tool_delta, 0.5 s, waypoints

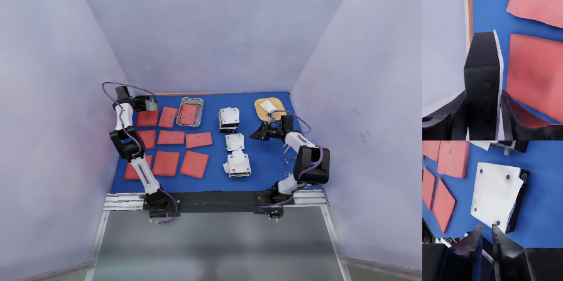R 238 842 484, -78 46 43, 59 76 26, 10. L -411 801 697, 36 65 67, 5 70 -71, 32. Camera 955, 0 88 47, 100 0 0

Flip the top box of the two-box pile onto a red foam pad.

R487530512485501523490 L460509524505494503484
